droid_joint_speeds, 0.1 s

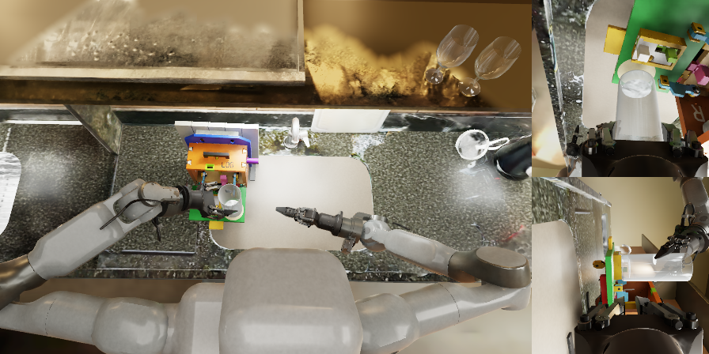R joints 9 16 -95 108 -49 16 49, 326 -58 136, 25 97 0, 0 0 100, 18. L joints -29 -8 67 -133 118 -35 -31, 332 80 203, 18 -68 -71, 97 25 0, 61. Camera 50 -5 1217, 33 -1 -94, 1 -100 1

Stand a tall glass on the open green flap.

[0.00, 0.00, 0.00, 0.00, 0.00, -0.01, 0.01, 0.80, 0.03, 0.02, 0.03, 0.01, 0.07, 0.05, -0.01, 0.45]
